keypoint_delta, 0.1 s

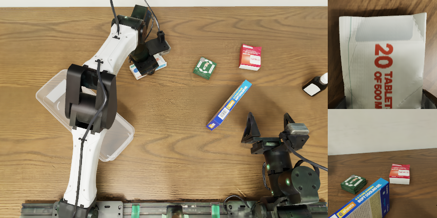R 275 601 183, -3 8 100, 99 10 2, 94. L -59 771 430, 17 98 9, 50 -1 -87, 54. Camera 787, 0 95 33, 100 0 0

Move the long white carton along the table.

R500500500 L499497501499500507504500498
